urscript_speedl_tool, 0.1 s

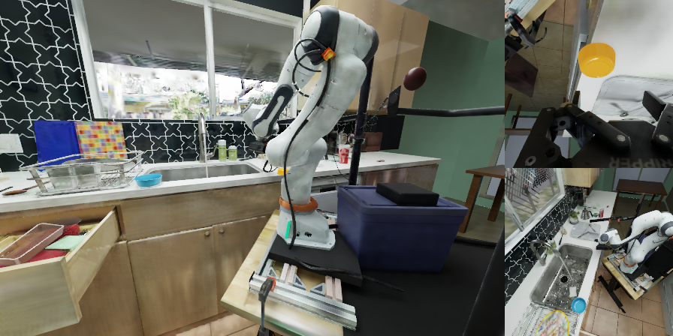R 157 169 990, 53 77 35, -53 -2 85, 88. Camera 266, 0 22 97, 100 0 0

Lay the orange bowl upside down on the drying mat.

speedl(in_tool([-0.012, -0.020, 0.017, 0.08, 0.03, 0.06]), a=5)
rq_move(1)
